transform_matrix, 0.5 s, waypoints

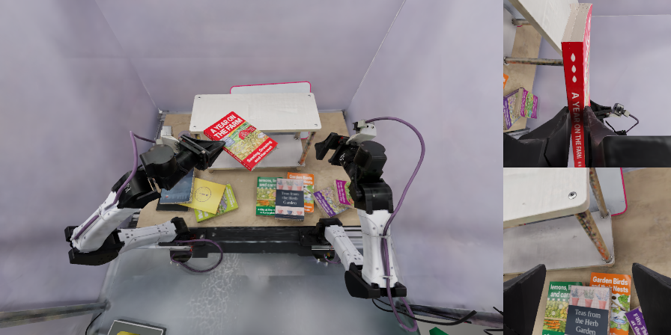R 239 -273 363, 95 10 -30, 2 -96 -27, 88. L 187 96 448, 84 -51 -19, 11 -18 98, 13. Camera -176 -3 952, 49 1 -87, 0 -100 -1
right matrix: 0.311 0.017 0.950 0.239 -0.251 -0.963 0.100 -0.273 0.916 -0.270 -0.295 0.363; gripper: 0.088
left matrix: 0.534 0.111 0.838 0.187 0.840 -0.177 -0.512 0.096 0.092 0.978 -0.188 0.448; gripper: 0.013

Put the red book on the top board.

right matrix: 0.311 0.017 0.950 0.239 -0.252 -0.963 0.100 -0.273 0.917 -0.270 -0.295 0.363
left matrix: 0.470 0.122 0.874 0.201 0.878 -0.160 -0.450 0.096 0.085 0.979 -0.183 0.449; gripper: 0.000
